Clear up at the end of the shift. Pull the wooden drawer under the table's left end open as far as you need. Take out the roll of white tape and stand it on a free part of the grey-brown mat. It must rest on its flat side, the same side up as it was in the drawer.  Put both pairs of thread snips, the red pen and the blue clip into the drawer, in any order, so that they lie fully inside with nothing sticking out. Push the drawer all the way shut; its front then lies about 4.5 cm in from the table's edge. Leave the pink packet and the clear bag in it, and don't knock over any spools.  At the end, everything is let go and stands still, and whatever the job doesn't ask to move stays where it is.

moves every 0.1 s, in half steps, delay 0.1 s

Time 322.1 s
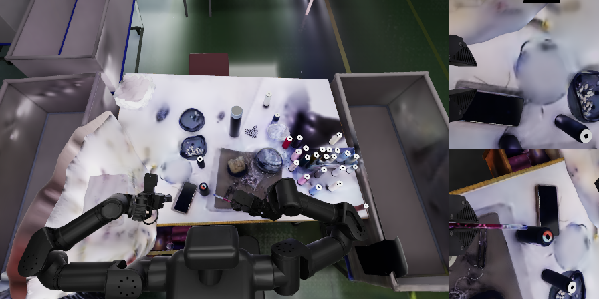C567 R504781300451585520537500593008e607736272 L427782308504595530599500486031e354716239

R435500462499486498493
R436500461500486497493e450498565
R437500458500488497493e445494563
R441502460500488497493
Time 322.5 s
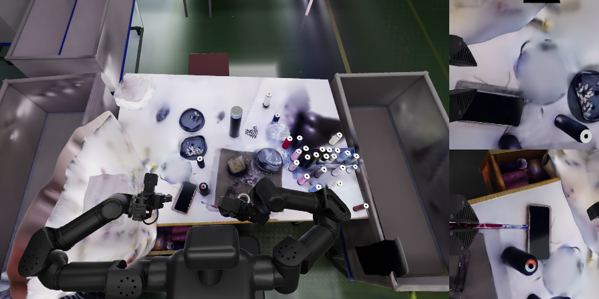C567 R491781293451586516530499595008e596739285 L427782308504595530599500486031e354716239

R441506457499486498493
R439510459499488498493
R439516459499488496493
R441522457499488496493
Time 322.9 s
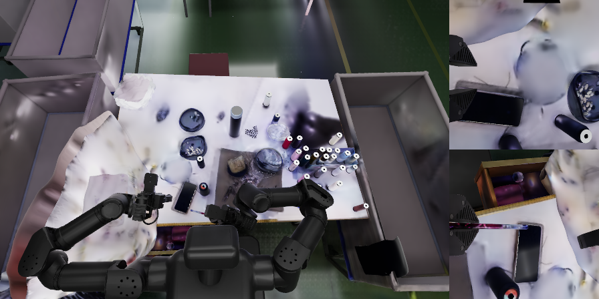C567 R479783285452587511522499598008e583741294 L427782308504595530599500486031e354716239

R444526458499488498493
R446534461499490498493
R447538462499490498493
R449540461498490497493
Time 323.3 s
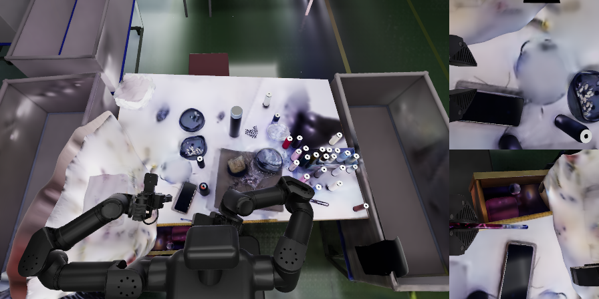C567 R468790277452587508515500599008e569746298 L427782308504595530599500486031e354716239

R452542462499492496493e439520507
R452544462500492497493
R453542463500490497493
R452542462499490498493
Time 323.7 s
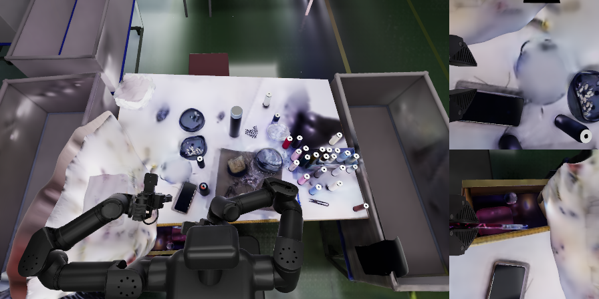C567 R458798270454588505510499600008e557751298 L427782308504595530599500486031e354716239

R450544463499490498493
R453548463499492496493
R456548466499492496493
R458552469499494496493
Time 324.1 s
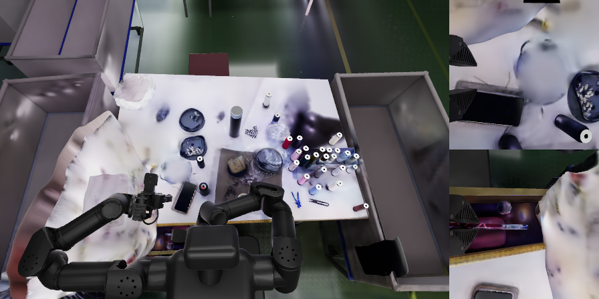C567 R449807264455589502504500600008e546756296 L427782308504595530599500486031e354716239

R462556474499496493493
R465560474499498493493e452514484
R467560480499498493493
R465558484499498498493
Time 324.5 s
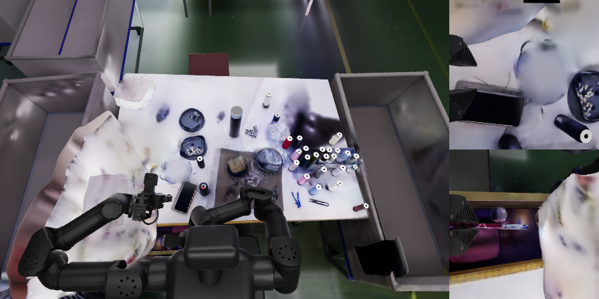C567 R441819260459591501502500600008e538760292 L427782308504595530599500486031e354716239

R460554488501500504493
R461548490500500513493
R460542488499498518493
R467540493499500518493e522530473
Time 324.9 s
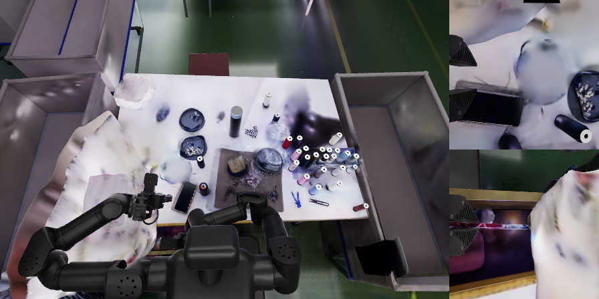C567 R432828259451587501502500600008e536764289 L427782308504595530599500486031e354716239

R470538491500500516493e517528474
R481528492499500508493
R491526495499500506493
R494526499
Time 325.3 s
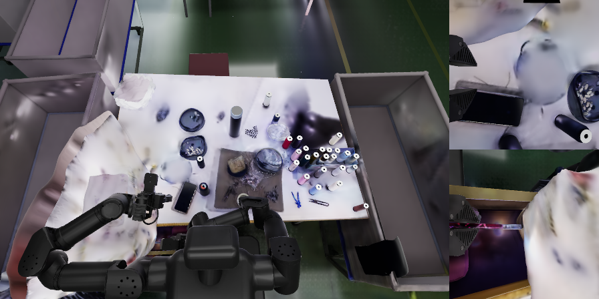C567 R426834258443582501502500600008e539767285 L427782308504595530599500486031e354716239

R500528497
R499516498e506514485
R497512500501500502493e506514482
R498514497
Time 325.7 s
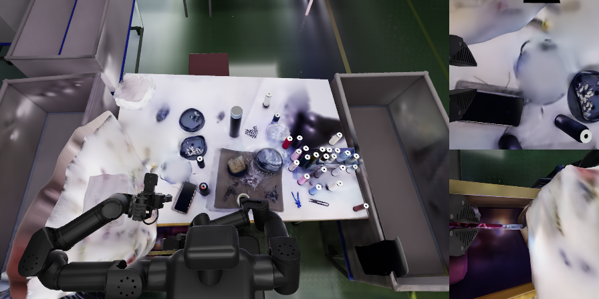C567 R426838258443582501502500600008e539769283 L427782308504595530599500486031e354716239

R499516498
R499516498
R499516498500500503493
R498510497e507510487
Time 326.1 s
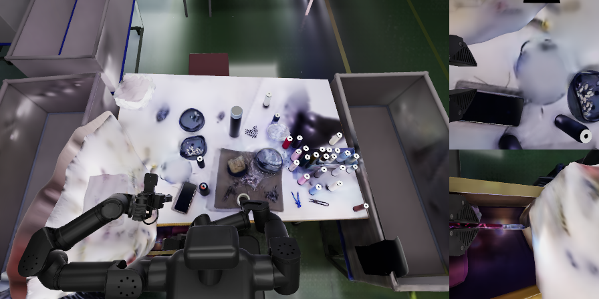C567 R426840258441581501502500600008e540770282 L427782308504595530599500486031e354716239

R503508498e506510488
hold
hold
hold
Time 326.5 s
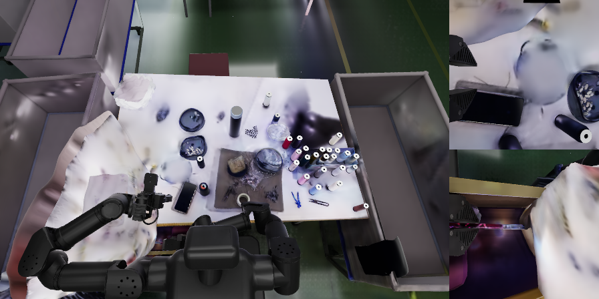C567 R426841258441581501502500600008e541771281 L427782308504595530599500486031e354716239

R500500500500500500514
R500500500500500500511
R500500500500500500509
R501500494
R501500494
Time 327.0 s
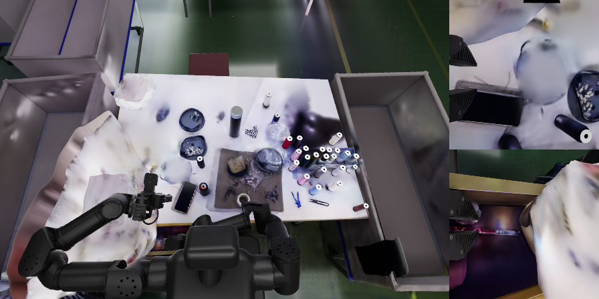C567 R426841259441581502503500600017e541771281 L427782308504595530599500486031e354716239

R501500494
R499500496
R506480498
R511460501
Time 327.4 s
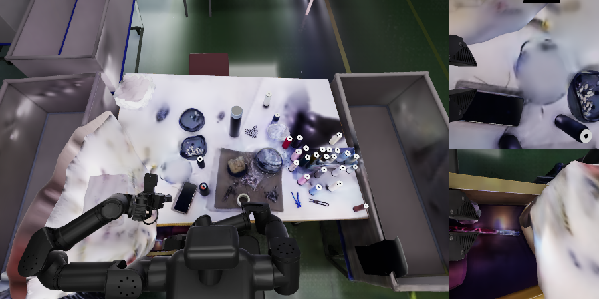C567 R427840258442581502503500600017e541771281 L427782308504595530599500486031e354716239

R516440508500498497500
R521434511
R526434517501498494500e508496507
R538442532503498490500e505494509
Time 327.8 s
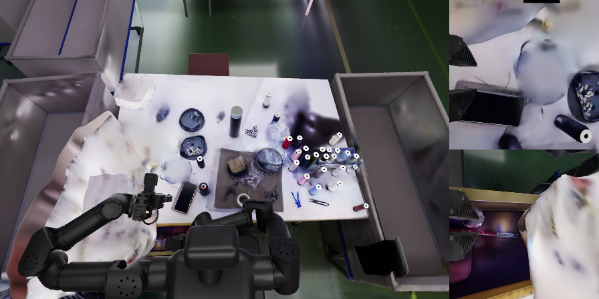C567 R433829258445584500500500600018e542769283 L427782308504595530599500486031e354716239

R535440531503498490500
R539444533503496488500
R539444533501496489500
R540444535501498492500e506446556
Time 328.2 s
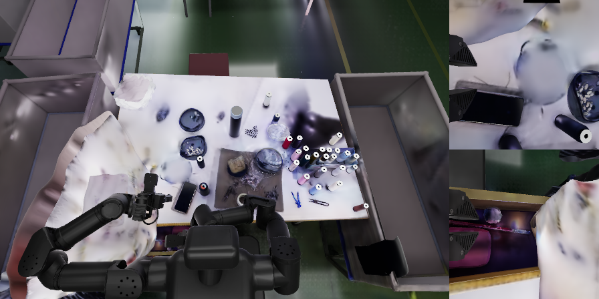C567 R442818261454589496496502600018e543765288 L427782308504595530599500486031e354716239

R544450534500498490500e515430567
R551456542500498487500
R551458536496500488500
R553458535494500489500
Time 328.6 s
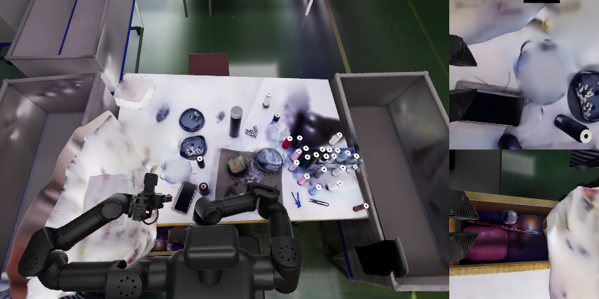C567 R452809264462592490494508599018e545754297 L427782308504595530599500486031e354716239

R553458535494500489506e536420548
R553458535494500489506e537414547
R555458538496500488506
R556460532493502488500
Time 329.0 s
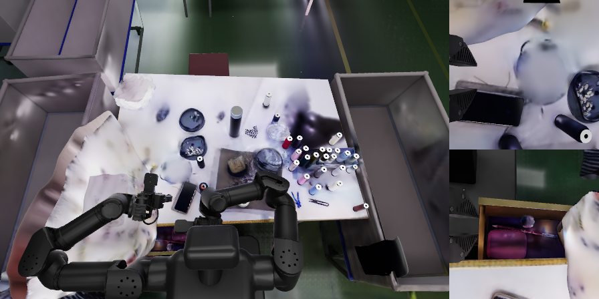C567 R464801267470594482493516598023e552741305 L427782308504595530599500486031e354716239

R553460532491502489500
R554460534493502491500e541430516
R553458532493502491505e542428515
R556460535494502489505
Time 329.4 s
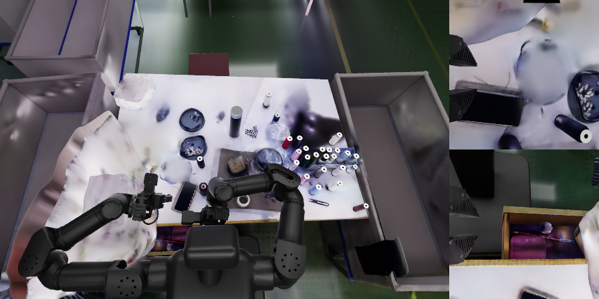C567 R476792270478594473494526596026e560730307 L427782308504595530599500486031e354716239

R558466531494504492505
R558468531496504495500
R561474529499504498500e563458489
R561478529500504500500e568460482
